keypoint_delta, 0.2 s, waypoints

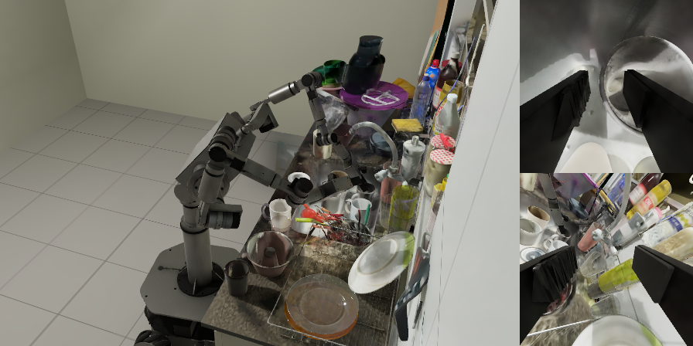R 323 974 1350, 73 25 63, 58 -71 -39, 65. L 495 1292 1781, 56 82 -12, -9 -8 -99, 38. Base. Head -2 42. Camera 1236, 0 56 83, 100 0 0

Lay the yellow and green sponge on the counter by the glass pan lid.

R500500500503497498497503502 L496489501502500506500499497 B500500500
